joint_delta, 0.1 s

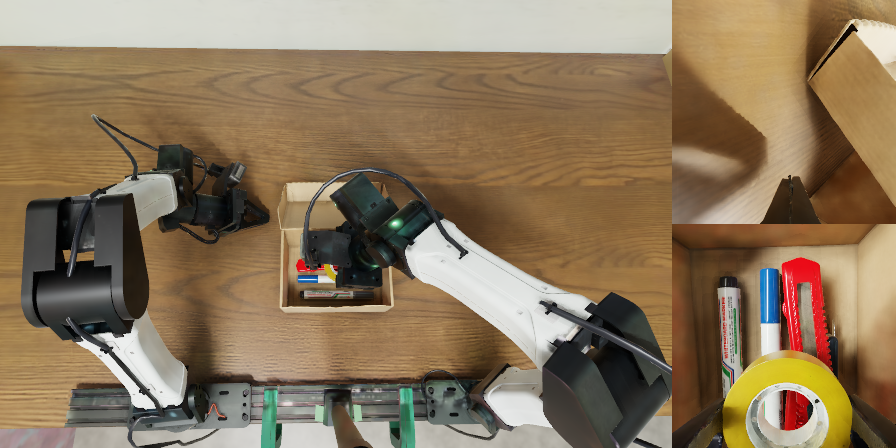R joints 40 93 61 -42 -15 -50, 229 -6 81, 2 34 -94, 100 -1 1, 54. L joints 4 115 60 -31 53 2, 337 144 24, 9 -78 -62, -2 -62 78, 0. Camera 60 29 788, 33 -4 -94, -1 -100 3

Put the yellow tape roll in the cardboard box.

R495529486515495491459
